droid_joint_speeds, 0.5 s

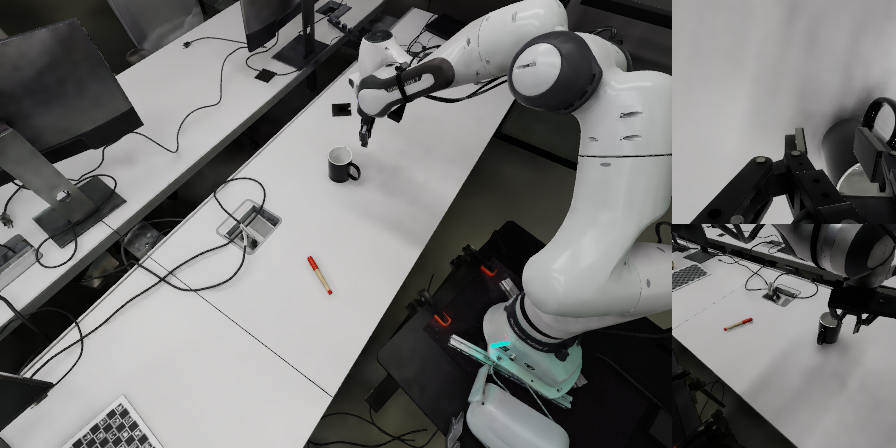R joints -37 46 28 -93 -27 132 -29, 669 -161 134, 0 0 -100, -51 86 0, 40. Camera 138 455 929, 39 -35 -85, -67 -74 0

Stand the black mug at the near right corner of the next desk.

[0.22, 0.21, -0.02, 0.38, 0.00, -0.16, 0.07, 0.54]
